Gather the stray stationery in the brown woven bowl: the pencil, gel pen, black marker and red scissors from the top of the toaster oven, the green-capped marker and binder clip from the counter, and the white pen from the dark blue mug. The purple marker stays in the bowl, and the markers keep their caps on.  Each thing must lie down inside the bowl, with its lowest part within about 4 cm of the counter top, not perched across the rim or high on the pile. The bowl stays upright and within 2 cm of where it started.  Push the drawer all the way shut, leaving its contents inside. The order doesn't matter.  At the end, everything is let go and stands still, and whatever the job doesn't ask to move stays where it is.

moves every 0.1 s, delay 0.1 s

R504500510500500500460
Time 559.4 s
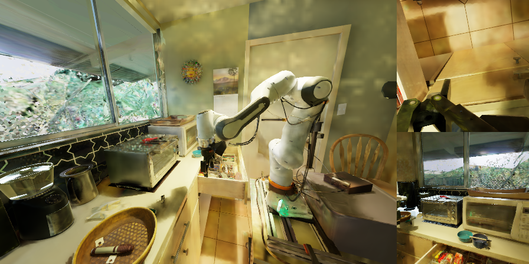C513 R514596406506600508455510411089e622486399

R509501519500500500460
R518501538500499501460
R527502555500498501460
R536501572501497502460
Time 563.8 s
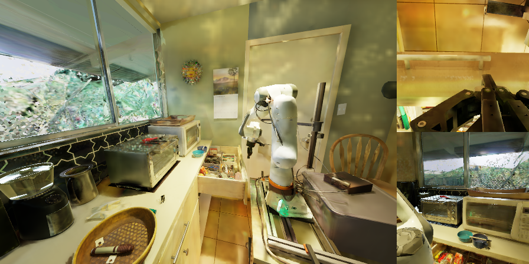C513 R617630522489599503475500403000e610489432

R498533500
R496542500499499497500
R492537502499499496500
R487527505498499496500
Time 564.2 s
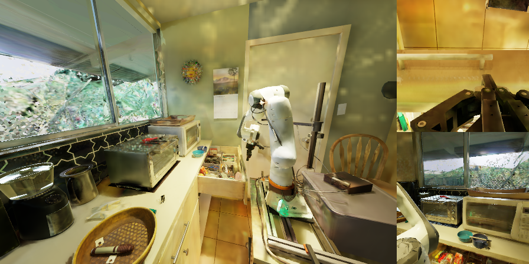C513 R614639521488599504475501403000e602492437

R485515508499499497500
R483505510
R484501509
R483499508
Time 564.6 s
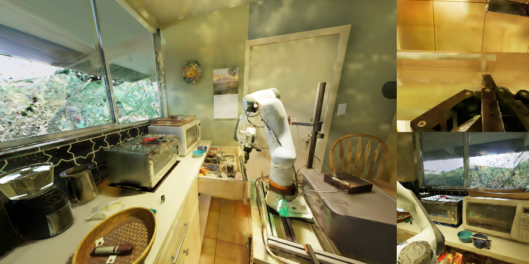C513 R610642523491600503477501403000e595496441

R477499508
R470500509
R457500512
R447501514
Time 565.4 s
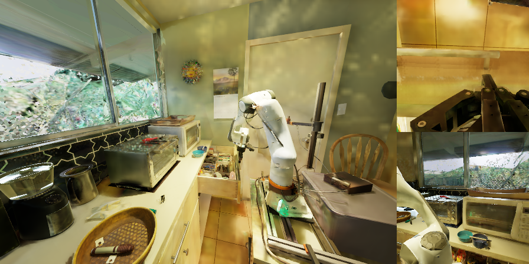C513 R593643528491600504477502403000e589498442

R419507520500502509500
R422508519500502511500
R425508518500502512500
R428508518500502513500
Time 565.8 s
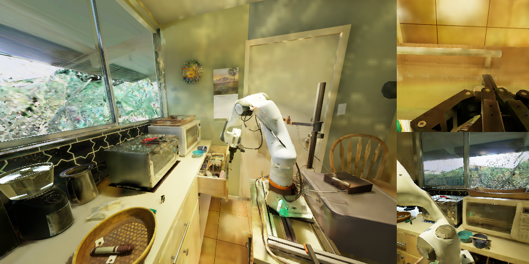C513 R571645533482598507476502403000e583502444

R430507518501500514500
R431505519501499514500
R430503519502499514500
R429502519502499514500
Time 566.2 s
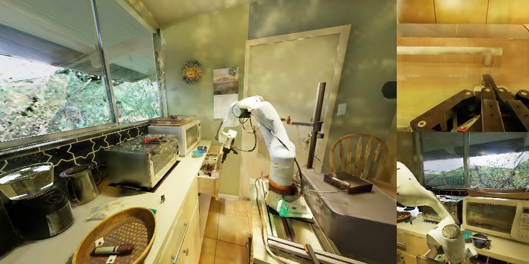C513 R553647538471595509475501403000e579506447

R427500520502499513500
R426499520501499512500
R432498518501499510500
R439497517501499509500
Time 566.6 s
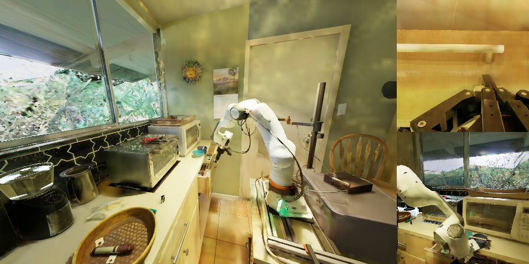C513 R538647542462592511475501403000e577509450

R451497514500499507500
R462498511499500505500
R471499509498501503500
R476500506498501502500
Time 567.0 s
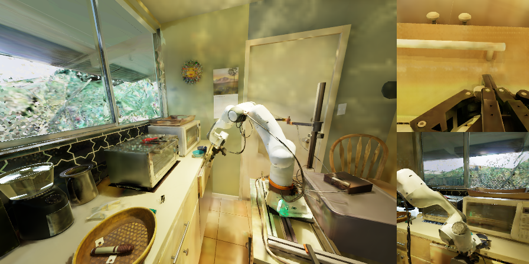C513 R524646546457590513476502403000e573513452

R478501504497501502500
R477501503497501501500
R479500502497501501500
R482500501
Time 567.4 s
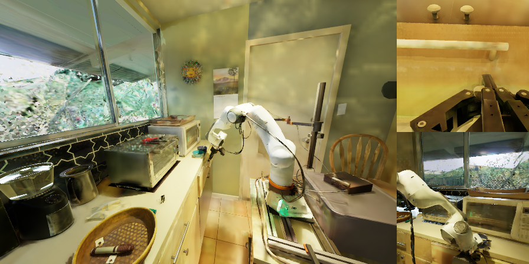C513 R522646547457589513476502403000e572515452

R484500500
R487500499
R488500498
R489499498
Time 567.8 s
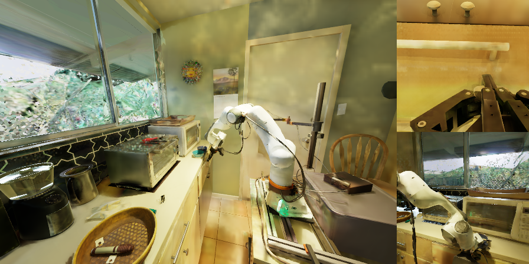C513 R520646548457589513475502403000e571515453

R490499498
R491499498
R492499497
R492499497
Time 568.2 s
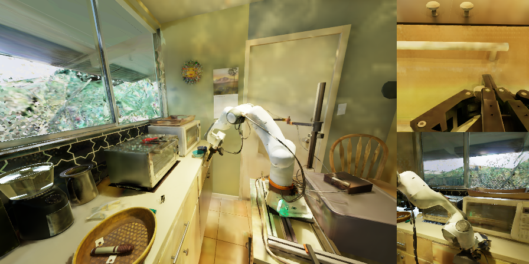C513 R520647548458590512475501403000e571516453

R492499497
R492499498
R492499498
R492499498
R492499498
R492499498
R492499498
R492499498
R501496495499500502500
R509494493499501501500
R521482490498508501500
R533470488497514500500
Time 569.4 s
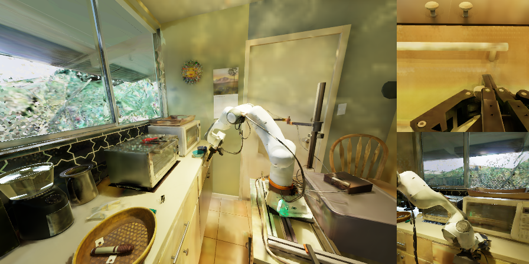C513 R520647548458590512474500404000e572515453

R542455486496522499528
R548445484496528497528
R544440481496532496524
R537440478496533496515
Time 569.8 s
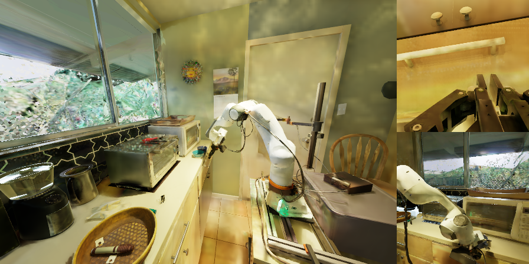C513 R526636549461591516454496411018e576509448

R528442478495534496506
R523444480495535496500
R519446484495536496500
R516448486495536497500
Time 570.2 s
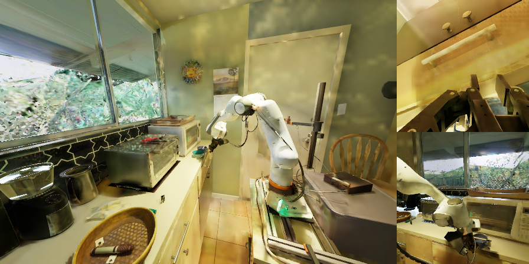C513 R530616547474593525424496435028e581499436

R512452487494537498500
R509455488492537499500
R504459492492536499500
R499460498492536498500
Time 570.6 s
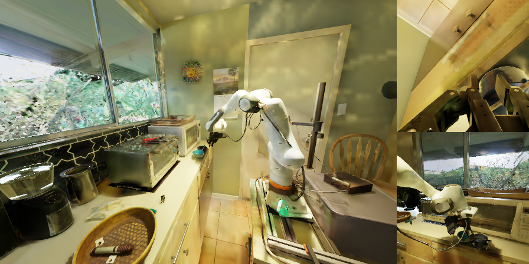C513 R529603546485595528407497462028e583496430

R490464503492535497500
R483468508493535496500
R478477514494531495500
R475485519496528494500
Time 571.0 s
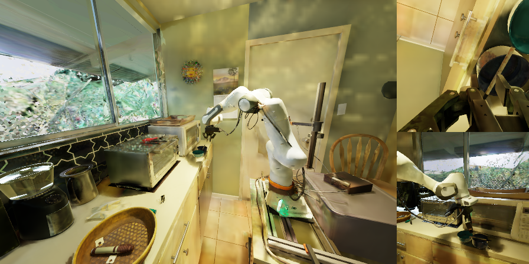C513 R521589546495597523400495501028e579497429

R477494519497521494500
R480500518497516496500
R489504514498509498500
R497504510498505499500
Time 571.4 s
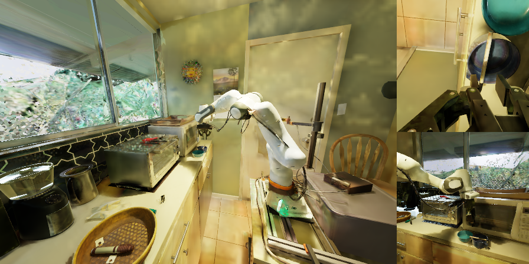C513 R513587550504597522402500518028e570504431

R503503505497503500500
R505501501497502501500
R505500499497501502500
R504500498497501502500
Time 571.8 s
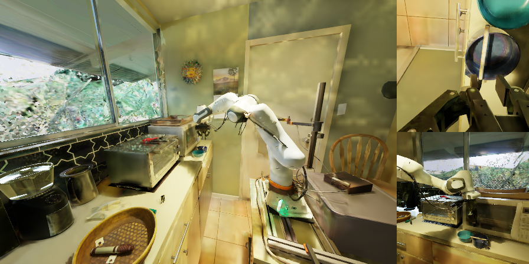C513 R513587552506597523402501521028e567507432

R504501498497500502500
R503500498
R502500499
R501499499
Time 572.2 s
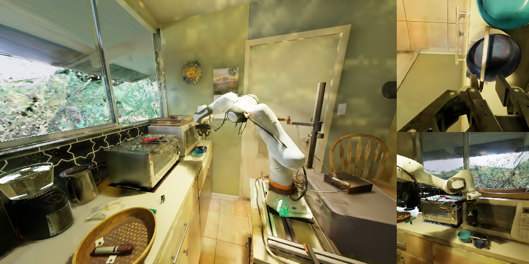C513 R514588551505598520403500522028e567507433

R501499499
hold
hold
hold
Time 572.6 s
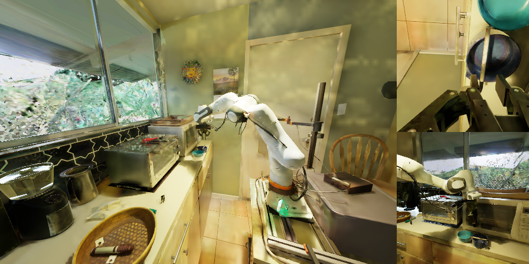C513 R514587552505598520402500521028e567507433

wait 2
R500500498
R500500498
R499509502
R497518505
R495533512
R494547519
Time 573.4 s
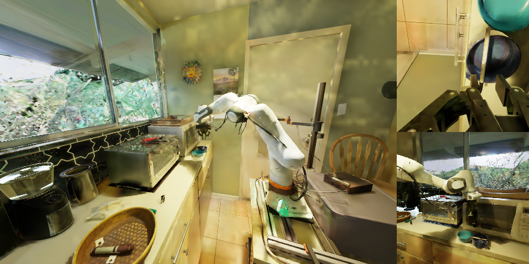C513 R514589551504598519402500521028e567507433

R494552523
R494550525503501499500
R494543523504501499500
R494536520504500500500
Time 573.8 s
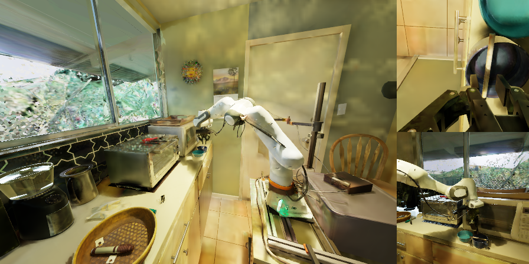C513 R513603554505598517402501521028e563512437

R494529517503500500500
R495523515503500501500
R495519514503500501500
R496516513503500501500
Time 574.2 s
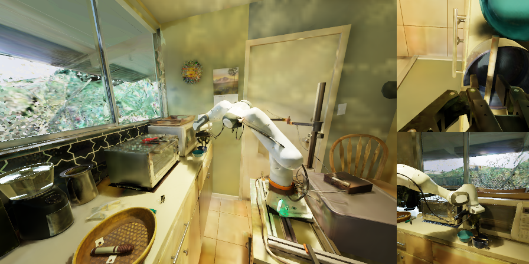C513 R513609555505598518402501522028e561515439

R496513512
R496510511
R496509511
R496508511
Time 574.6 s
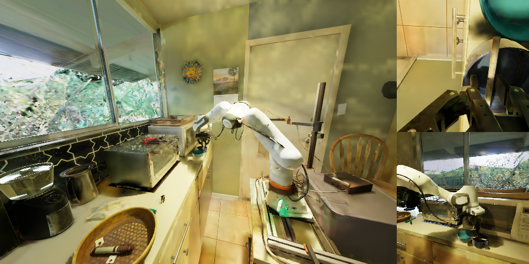C513 R513611555505598518402501522028e560516439

R497508511503499500472
R497508511503499500472
R498508510502499500476
R499506507502500500486
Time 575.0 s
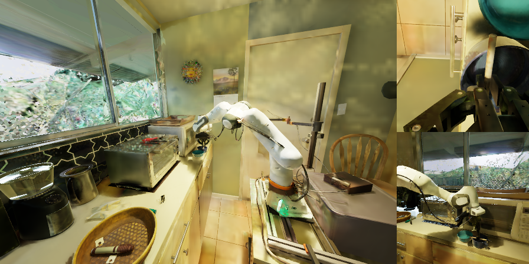C513 R512612557505598520402500521006e560517440

R499503504501500500494
R500503501500500500494
R500503499500500500494
R501503499
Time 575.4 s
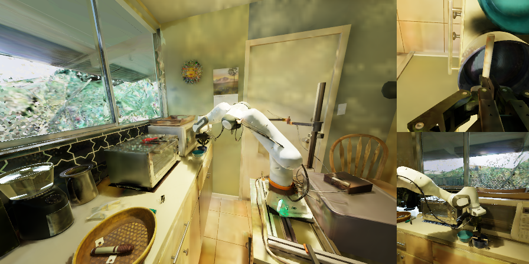C513 R512612559504598521402500521006e560517440

R501503499
R501503499
R501503499
R501503499
R501503498
R501503498
R501503498
R501493498
R501483498
R500464494499497499494
R499445489499495499494
R495435467499490499494
R493431444499487499494
R491446420498485499494
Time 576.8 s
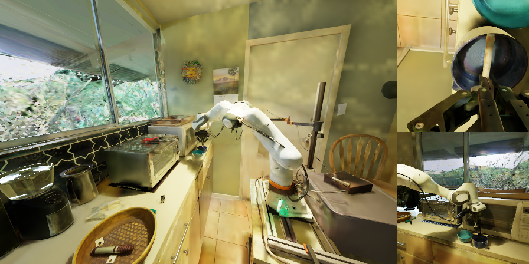C513 R508603558503597523401499515006e562514438

R492466404496485499494
R494483397496484499494
R496492399497485500494
R496495402498485501494
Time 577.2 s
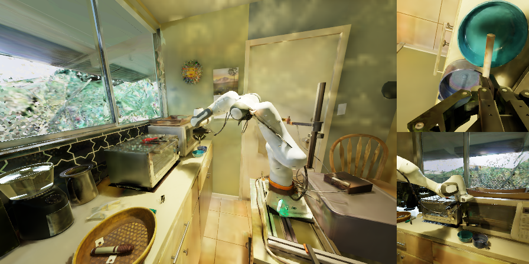C513 R501594535501597523400502498006e570503427

R496495404498485502494
R494494406497485502494
R493493407497484502494
R491493409498483502494
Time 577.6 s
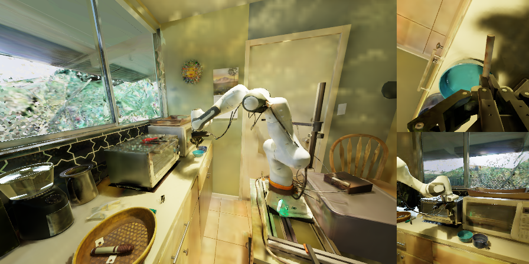C513 R494595508498598522402503480006e581494419

R490492411498483503494
R489493413498482503494
R488493416499482502494
R487493419499482502494
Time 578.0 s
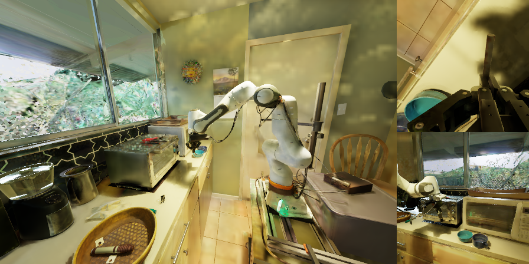C513 R486595478492598519410501457006e591490416

R486494421500482501494
R485494422500482501494
R484495424501481501494
R482495426501480501494
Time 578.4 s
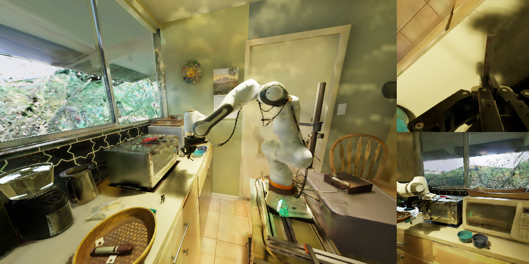C513 R478596452488598516420500440006e593489414

R481494429501479501494
R479495431501479500494
R476496432501479500494
R471497432501479500494
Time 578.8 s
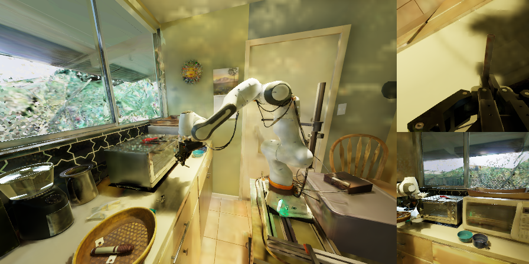C513 R471596428484598513436500424006e592489410

R466497432500480500494
R463498432500480499494
R460498433501480499494
R459498434501481499494
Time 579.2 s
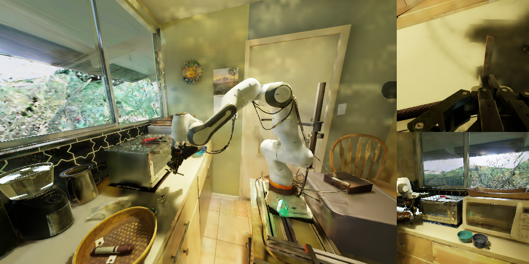C513 R462596407481598509452499412006e587491405

R458497433501481499494
R457497433501482499494
R457496433502483498494
R456496433502483497494
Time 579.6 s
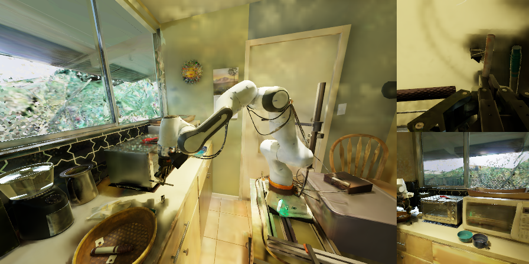C513 R450597385478597505471498404006e577496398

R455496433502484497494
R453497433502485498494
R452499434502486498494
R456510442502487498494
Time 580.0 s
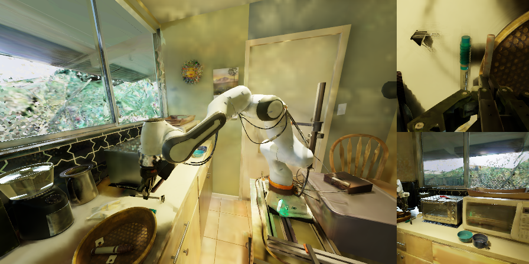C513 R437599360478597500489498401006e564507389

R461520450502488498494
R471529469503490498494
R480533484503492498494
R488530496502496498494
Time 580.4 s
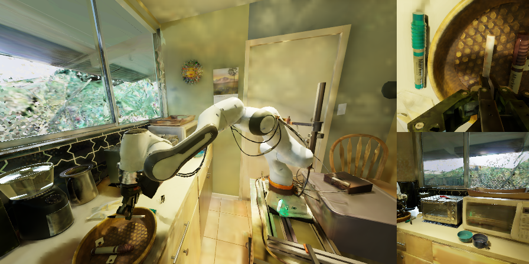C513 R429607347478598499500499400006e555518384

R493524502
R494516503
R496510502
R497506501
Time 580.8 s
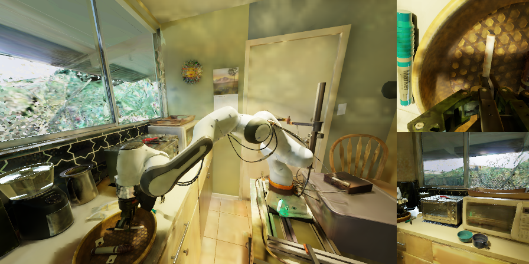C513 R427618346480598499502500400006e551525382

R498504501
R498499501
R499496502
R499494503
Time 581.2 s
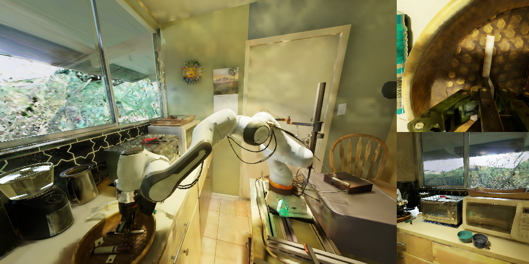C513 R427622346480598499502499400006e550526382

R499493503
R499493503501500500514
R499493503501500500510
R499493503501500500509
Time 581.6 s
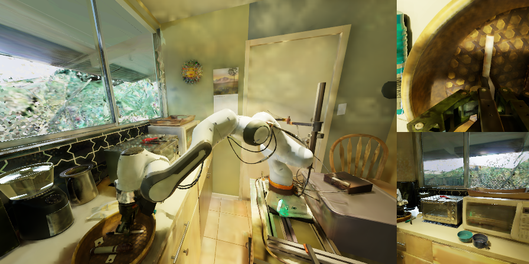C513 R427622346480598499502499400012e550526382

R500494503
R501495502
R502496502
R503497502
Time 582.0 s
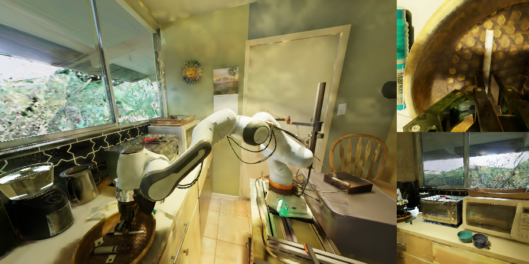C513 R426621346479598499502499400016e550526382

R503498502
R504499501
R503499501
R503499500
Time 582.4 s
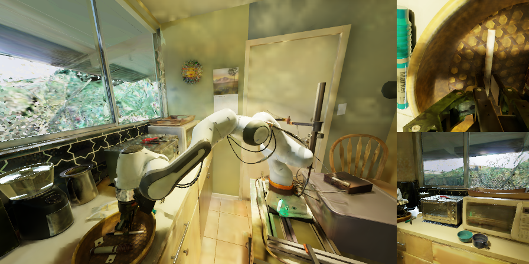C513 R426621346480598499502500400016e550526382

R502499500
R502499500
hold
hold
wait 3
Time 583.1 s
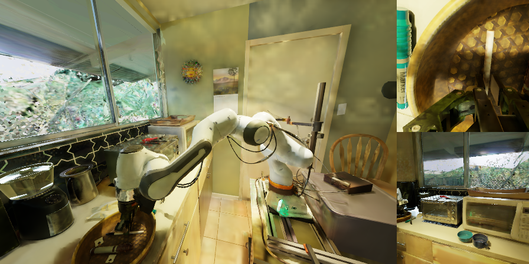C513 R426620346480598500503500400016e551526382

hold
R501491501
R501481501
R501467502500508500500
R502457503500516500500
R503455506499528500500
R504458508499537500500
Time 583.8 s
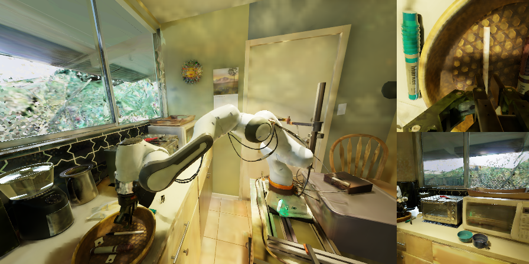C513 R428610348481598501491500400016e553522382

R506468512499542500524
R507477515499545500524
R508486519499546500520
R508491521499547500511
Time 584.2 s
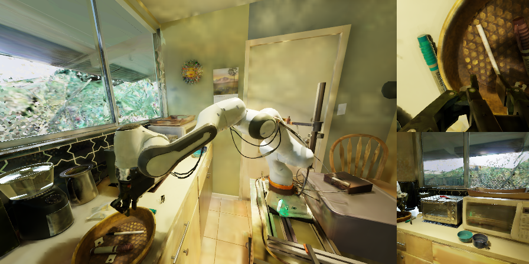C513 R430601352483598507456499410034e555519381

R510495523499547500500
R512498523499547501500
R515501524498547501500
R518504525498546500500
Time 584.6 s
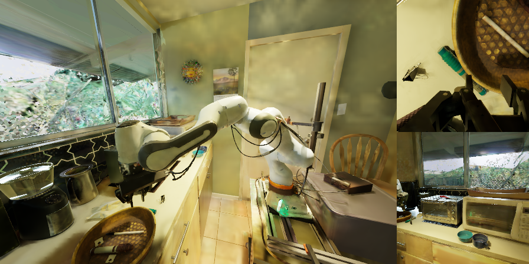C513 R434599362489598515417499444040e557517381

R520506526497546500500
R521506526497546500500
R522506527497547500500
R523506527497547500500
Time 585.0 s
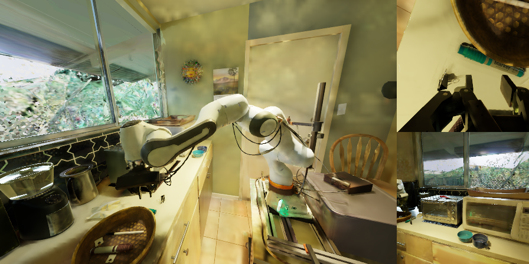C513 R439600372497598517401499487040e558515383

R524506528497546500500
R525506529497545501500
R525506528497541501500
R524505526497536501500
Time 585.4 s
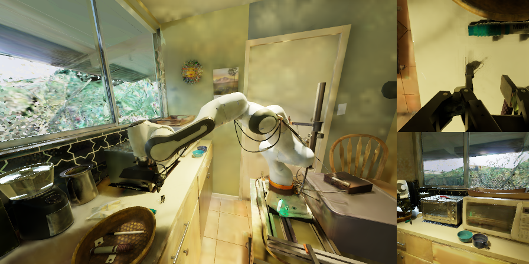C513 R445602382504599516404500526040e560513385

R520504519497528501500
R516503513497521501500
R509502503498514502500
R503501496498508502500
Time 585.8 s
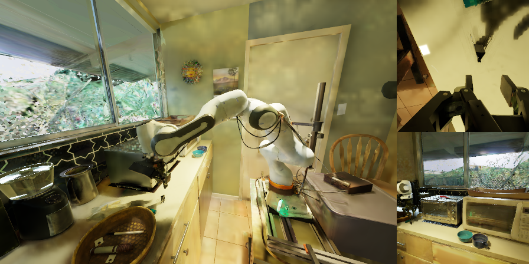C513 R452603392510599513415501552040e563509387

R499500492498505503500
R496500490498503503500
R495500491499502503500
R494500491499502503500
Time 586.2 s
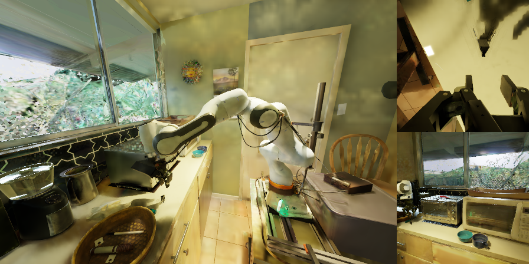C513 R453603392510599513416502555040e563508388

R493500493499502503500
R494501495
R496501498
R498501499
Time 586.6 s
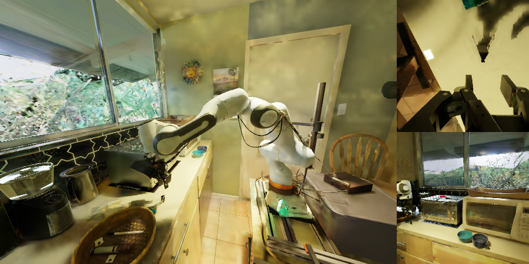C513 R452603390508599512417500556040e564508387

hold
hold
hold
R498511499
R496522498500499500500
